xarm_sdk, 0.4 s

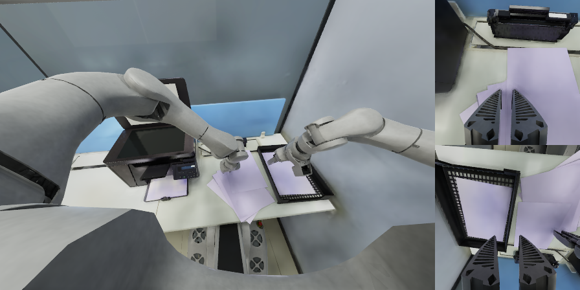R 311 -242 150, 43 3 -90, -25 97 -9, 62. L 327 12 27, 33 9 -94, 24 -97 0, 30. Base. Head 3 45. Camera -112 28 688, 71 6 -70, 5 -100 -3
right.set_servo_cartesian([310.7, -241.8, 150.2, -174.6, 24.8, -163.4])
right.set_gripper_position(437)
left.set_servo_cartesian([327.5, 11.7, 27.4, -179.8, -19.9, 14.0])
left.set_gripper_position(210)
base.move(0.0, 0.0, 0.0)
head.move(3.2, 45.1)

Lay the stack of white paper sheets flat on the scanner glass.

right.set_servo_cartesian([310.7, -241.5, 150.3, -174.6, 24.8, -163.4])
right.set_gripper_position(441)
left.set_servo_cartesian([328.4, 10.9, 21.5, -180.0, -20.1, 13.8])
left.set_gripper_position(209)
head.move(3.2, 45.0)
